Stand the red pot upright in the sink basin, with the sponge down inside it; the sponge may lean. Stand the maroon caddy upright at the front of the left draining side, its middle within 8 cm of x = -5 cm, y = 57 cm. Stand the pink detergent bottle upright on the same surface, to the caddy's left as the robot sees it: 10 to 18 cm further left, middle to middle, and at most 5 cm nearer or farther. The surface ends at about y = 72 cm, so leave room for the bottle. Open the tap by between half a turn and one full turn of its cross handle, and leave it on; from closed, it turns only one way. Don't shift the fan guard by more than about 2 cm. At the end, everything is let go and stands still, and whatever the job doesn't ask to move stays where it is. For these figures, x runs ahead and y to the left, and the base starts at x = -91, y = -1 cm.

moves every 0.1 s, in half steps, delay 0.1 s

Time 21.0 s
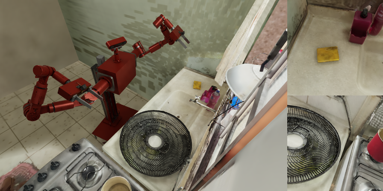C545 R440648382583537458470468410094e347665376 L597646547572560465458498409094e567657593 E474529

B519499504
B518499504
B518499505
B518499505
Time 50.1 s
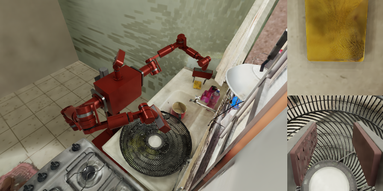C545 R543704384554582520535500406032e441638340 L637735531506598520595500470094e585651561 E542534

L508472520
L504484512
L502496502
hold
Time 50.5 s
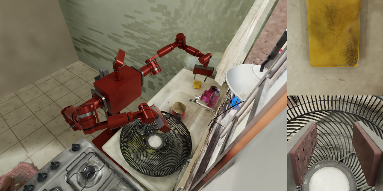C545 R543704384554582520535500406032e441638340 L639731534507598520595500468094e584650562 E542534

hold
L496518494
L494536490
L496548488
L496552488
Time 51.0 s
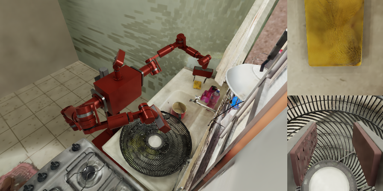C545 R543704384554582520535500406032e441638340 L638735532507598520595500468094e584651562 E542534

L496550492
L496546496
L498538500
L500530500
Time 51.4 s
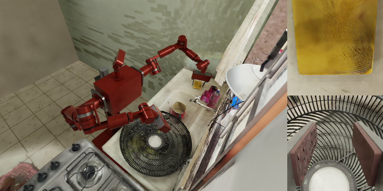C545 R543704384554582520535500406032e441638340 L637746531507598520595500468094e586654561 E542534

L500516500
L500504500
hold
hold
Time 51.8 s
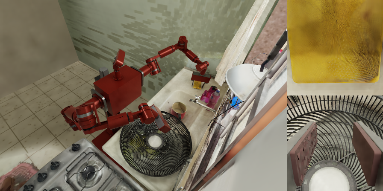C545 R543704384554582520535500406032e441638340 L637748531507598520595500468094e587654561 E542534

L500502500500498500460
L500502500500500500460
L500500500500500500460
L500500500500500500460
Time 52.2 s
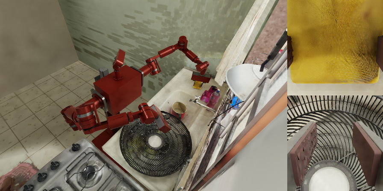C545 R543704384554582520535500406032e441638340 L637748531507598520595500468063e587654561 E542534

L500502500500500500460
L500500500500500500460
L500486500
L500474500
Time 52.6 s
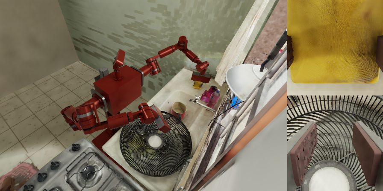C545 R543704384554582520535500406032e441638340 L637748531507598520595500468063e587654561 E542534

L502464500
L502460500
L502464498
L500468498
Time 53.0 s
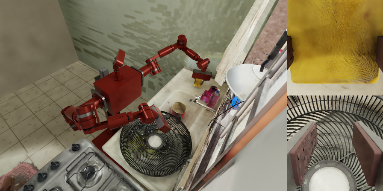C545 R543704384554582520535500406032e441638340 L637741531506598520595500469063e586652561 E542534

L500482500
L500494500
hold
hold
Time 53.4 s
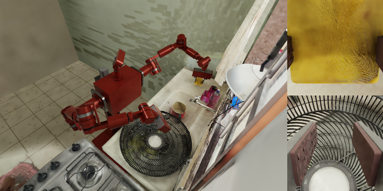C545 R543704384554582520535500406032e441638340 L637737531507598520595500469063e585651562 E542534

hold
L482492478492504504490
L464484456482508508490
L448476434474514512490
L440472424470516514490
L434468416466516516490
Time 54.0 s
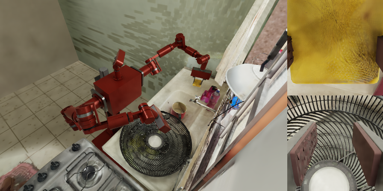C545 R543704384554582520535500406032e441638340 L627733518499600503592502460063e583652565 E542534

L430466412466518516490
L428470410466518516490
L426476408466518518490
L426486408466518522490
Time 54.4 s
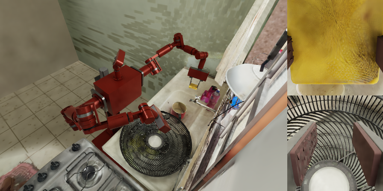C545 R543704384554582520535500406032e441638340 L612726499485596478585501448063e582654567 E542534

L424494410468518522490
L424500410470518524490
L424504408470518526490
L424508408472516524490
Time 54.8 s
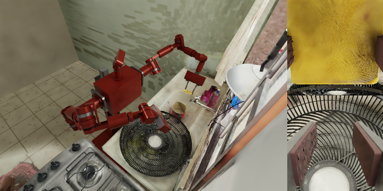C545 R543704384554582520535500406032e441638340 L596726479465585460577502436063e585657565 E542534

L424508410474516522490
L436518424478514518490
L446530436484510516490
L464548458492506510490e516500464
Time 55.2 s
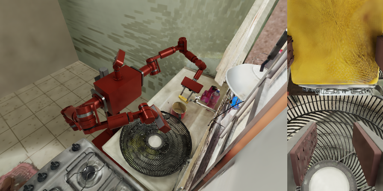C545 R543704384554582520535500406032e441638340 L582729462450571451570501429063e590660558 E542534

L478562474e512494466
L490566490
L496568498
L498566500
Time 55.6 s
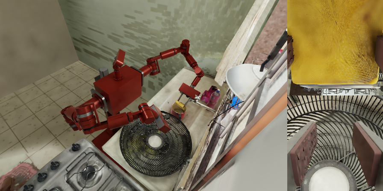C545 R543704384554582519535500406032e441638340 L579741458448570451569500428063e593660552 E542534

L500558500e510498472
L500550502e508490470
L500542500
L500536500
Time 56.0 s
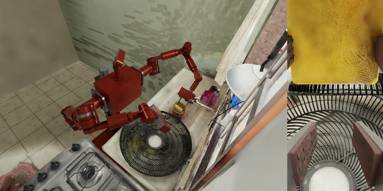C545 R543704384554582519535500406032e441638340 L579752459448570451569501427063e594662548 E542534

L498530500
L498516500e502492482
L500504500e500486486
hold
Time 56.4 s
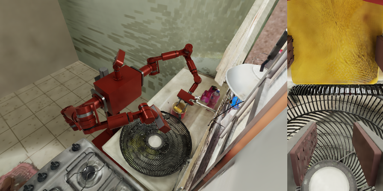C545 R543704384554582519535500406032e441638340 L579758459448570452569501427063e596663545 E542534

hold
hold
hold
L500500500498500500520
L500502500498500500520
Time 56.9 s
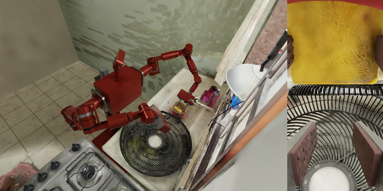C545 R543704384554582519535500406032e441638340 L579757459448570451569501427065e596662545 E542534

L500502500500500500514
hold
hold
hold
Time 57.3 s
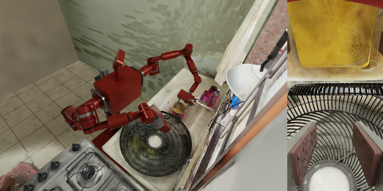C545 R543704384554582519535500406032e441638340 L579757459448570451569500427081e595662545 E542534

L502484502
L506470506
L512452508504500496500
L512438510508500492500e478438502
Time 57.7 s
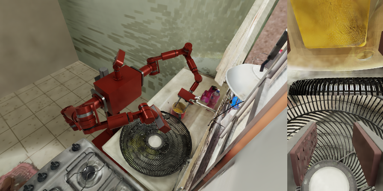C545 R543704384554582519535500406032e441638340 L580753460448570451569500427081e594659546 E542534

L514424510516500482500e464410492
L514414510524502474500
L516408518526510464500
L518406528528516460500
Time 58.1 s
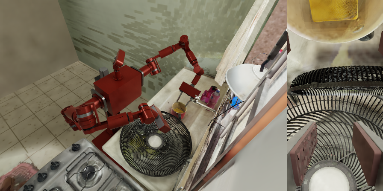C545 R543704384554582520535500406032e441638340 L583734463461585465567500426081e585640544 E542534

L524406542524526464500
L526410554520536468500
L530414564516544470500
L532416570514548474500
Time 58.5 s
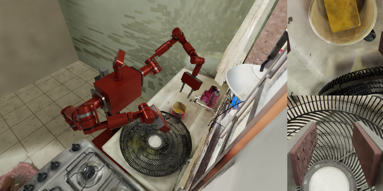C545 R543704384554582519535500406032e441638340 L588717472476596485550499413082e575627542 E542534

L540424568510550474500
L544430562508550474500
L562448544506548472500
L578464528502548472500
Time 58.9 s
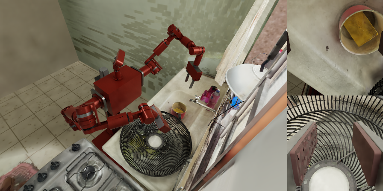C545 R543704384554582519535500406032e441638340 L597702486493600498514499401082e570623545 E542534

L596482512498550472512e518522514
L608496502496550472512e528530512
L612504496494548474500
L616504492492548474500
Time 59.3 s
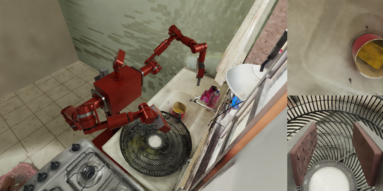C545 R543704384554582520535500406032e441638340 L618698488513599496475499403093e572627549 E542534

L610506492490546476500
L604506492488544478500
L586504494490536482500
L572504496492530486500
